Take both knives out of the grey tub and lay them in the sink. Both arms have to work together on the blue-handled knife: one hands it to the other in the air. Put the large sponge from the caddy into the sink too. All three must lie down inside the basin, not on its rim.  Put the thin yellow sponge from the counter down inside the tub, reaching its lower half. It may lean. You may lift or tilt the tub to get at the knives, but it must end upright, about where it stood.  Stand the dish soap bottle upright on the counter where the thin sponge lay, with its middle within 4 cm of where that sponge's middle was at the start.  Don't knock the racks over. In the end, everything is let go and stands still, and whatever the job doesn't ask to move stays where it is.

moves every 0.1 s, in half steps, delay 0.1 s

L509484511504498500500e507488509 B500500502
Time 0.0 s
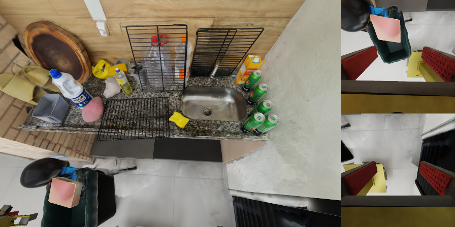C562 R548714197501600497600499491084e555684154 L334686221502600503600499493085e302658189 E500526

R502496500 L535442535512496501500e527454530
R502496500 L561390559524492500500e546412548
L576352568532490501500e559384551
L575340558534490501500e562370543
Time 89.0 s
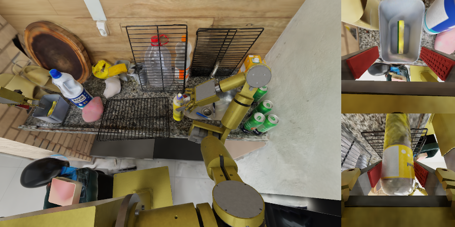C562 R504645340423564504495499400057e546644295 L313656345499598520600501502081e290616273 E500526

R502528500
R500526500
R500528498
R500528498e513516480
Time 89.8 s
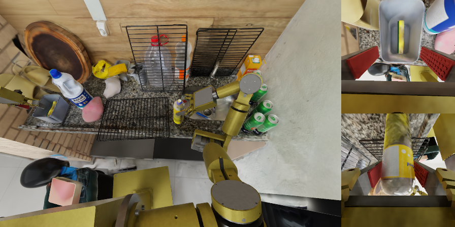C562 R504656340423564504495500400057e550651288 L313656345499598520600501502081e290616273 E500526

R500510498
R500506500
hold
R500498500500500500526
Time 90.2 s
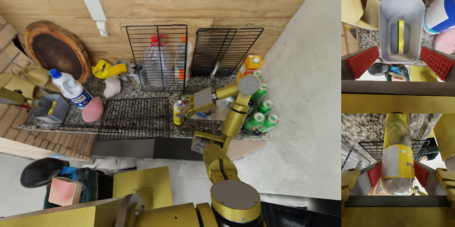C562 R505658340424564504495499400057e550652287 L313656345499598520600501502081e290616273 E500526

R500498500500500500526
R500500500500500500521
R500500500500500500507
hold
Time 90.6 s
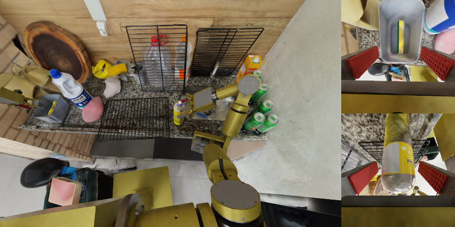C562 R505658340424564504495499400081e550652287 L313656345499598520600501502081e290616273 E500526

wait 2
R504496501
R506492499
R512486500
R516482498
R518480499
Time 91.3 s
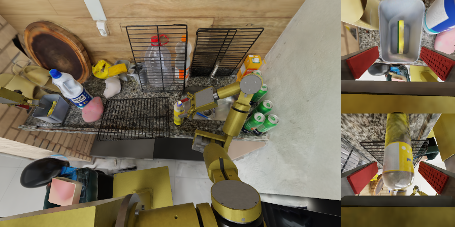C562 R506656340424564504495500400081e551651287 L313656345499598520600501502081e290616273 E500526

R518480501
R516480500
R516480500
R512478500
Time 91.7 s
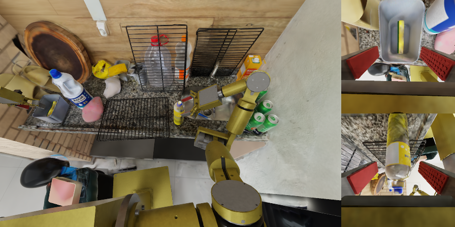C562 R510652340424564504495500400081e554648289 L313656345499598520600501502081e290616273 E500526

R510474499e524486503
R508474501e526484504
R508476501
R506474501
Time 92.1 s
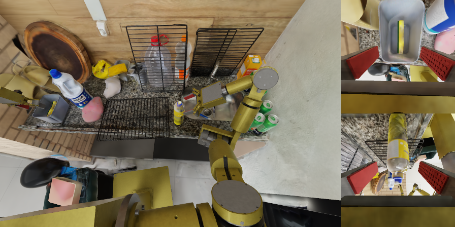C562 R512647340423564504494499400081e557645291 L313656345499598520600501502081e290616273 E500526

R504472501
R504472499
R506474501e526484504
R506474501e530484500
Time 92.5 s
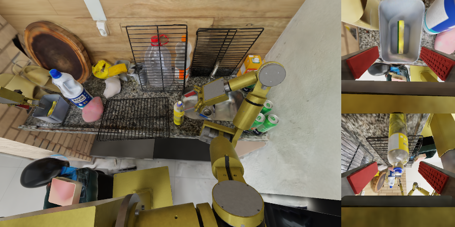C562 R513641340423564504495500400081e558642293 L313656345499598520600501502081e290616273 E500526

R508476499
R506474501
R506472501
R506472499
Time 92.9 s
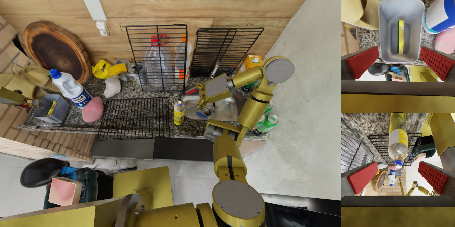C562 R514636340423564504494499400081e563638294 L313656345499598520600501502081e290616273 E500526

R506474499e522482503
R504480501e523486497
R504488501
R502494500
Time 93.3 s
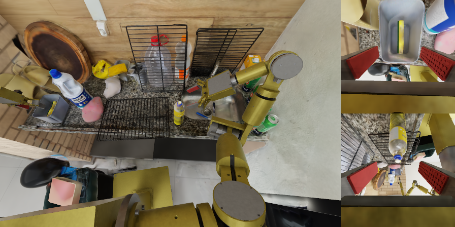C562 R515632339424564504495499400081e566635295 L313656345499598520600501502081e290616273 E500526

hold
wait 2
R493498503e498498502
R476500515498498502500e489496507
R452502527495498503500e480494515
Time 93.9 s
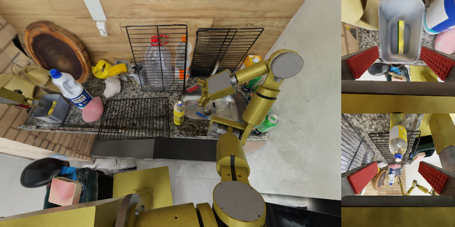C562 R514631340423564503495499400081e565634296 L313656345499598520600501502081e290616273 E500526

R428506538494496501500e469490522
R408510548492496499500e459484531
R387516555494496497500e449480533
R371526559497494494500e440476536
